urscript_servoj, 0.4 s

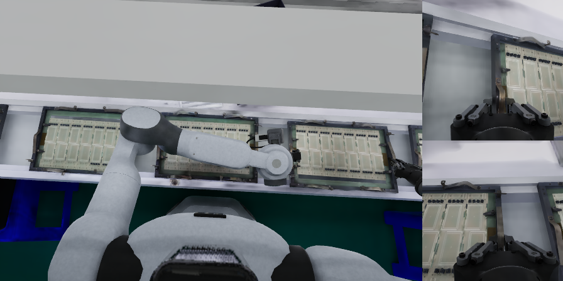R joints -34 -17 -50 93 93 -2 -18, 327 -629 79, 58 0 -81, 0 -100 0, 11. L joints -1 -91 65 -96 -138 -17 -68, 328 -277 75, 28 -42 -86, 3 -89 45, 22. Camera 123 -2 1022, 25 1 -97, 5 -100 0
servoj([-0.5961, -0.3031, -0.8709, 1.6273, 1.6219, -0.0321, -0.3111]) # right
rq_move(223) # right
servoj([-0.0163, -1.5836, 1.1322, -1.6796, -2.4004, -0.3007, -1.1803]) # left
rq_move(193) # left

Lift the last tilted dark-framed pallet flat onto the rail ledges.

servoj([-0.5919, -0.2636, -0.8476, 1.6017, 1.6131, -0.0585, -0.3051]) # right
rq_move(255) # right
servoj([-0.0140, -1.5763, 1.1305, -1.6429, -2.4088, -0.2694, -1.1569]) # left
rq_move(255) # left
